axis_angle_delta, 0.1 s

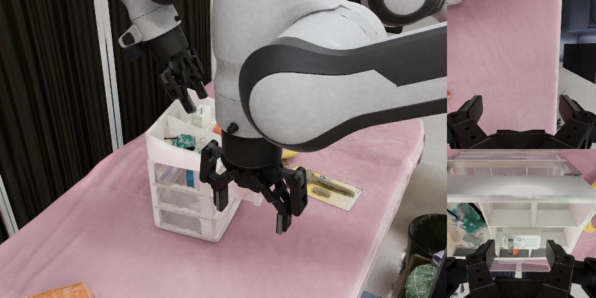R 621 -59 267, -42 -7 -90, 17 -99 0, 58. L 332 246 309, -1 -1 -100, -100 1 1, 85. Camera 114 689 760, 42 -71 -57, -87 -50 -1

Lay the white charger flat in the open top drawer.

right position: -0.6 -0.1 -1.0; rotation: 0.05 0.04 -1.00 0.7; gripper: 5.8
